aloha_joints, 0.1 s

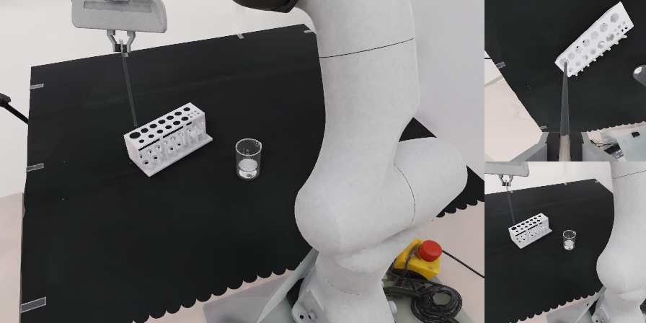R joints 7 30 17 -79 11 91 85, 575 277 343, -40 20 -89, -33 -94 -6, 7. Camera -231 298 742, 66 -26 -71, -35 -94 2
[0.115, 0.528, 0.304, -1.385, 0.196, 1.580, 1.482, 0.09]

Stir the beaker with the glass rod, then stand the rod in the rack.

[0.126, 0.529, 0.300, -1.382, 0.212, 1.582, 1.485, 0.00]
